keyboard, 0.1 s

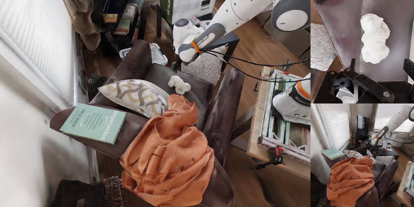R 168 808 745, 12 99 5, -74 12 -66, 89. Camera 1047, 0 86 51, 100 0 0

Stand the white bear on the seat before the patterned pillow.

> a1
